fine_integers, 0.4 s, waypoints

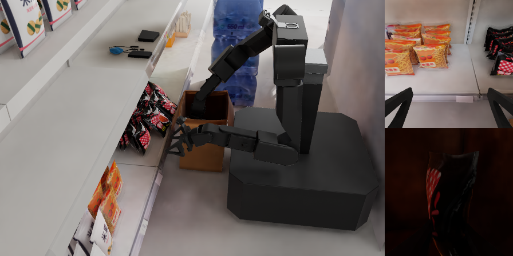R 399 -179 122, 14 0 -99, 99 0 14, 36. L 436 232 363, 91 1 -41, 0 -100 -1, 100. Camera 155 1563 1371, 12 -82 -56, -99 -14 0
39902,-17936,12159,21476,21490,1528,3598,43650,23186,36308,-26229,79,-17028,9971

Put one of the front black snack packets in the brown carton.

38816,-17728,9475,21528,21609,1226,3409,43648,23286,36528,-26229,79,-17027,9942
